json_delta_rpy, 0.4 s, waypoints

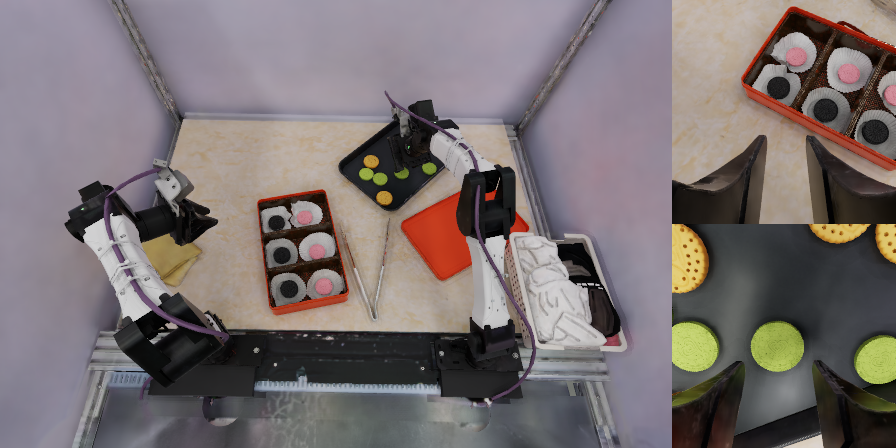R 542 -167 48, 45 18 -88, 35 -94 -1, 51. L 236 313 253, 62 -69 -38, -75 -67 -1, 29. Camera -149 42 932, 48 0 -88, 2 -100 1

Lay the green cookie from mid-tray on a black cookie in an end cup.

{"right": {"position": {"x": 1.7, "y": 0.9, "z": -12.3}, "rotation": {"roll": -0.1, "pitch": -0.4, "yaw": -0.4}, "grip": 0.71}, "left": {"position": {"x": 0.0, "y": 0.0, "z": -0.1}, "rotation": {"roll": -0.1, "pitch": -0.1, "yaw": 0.0}, "grip": 0.36}}
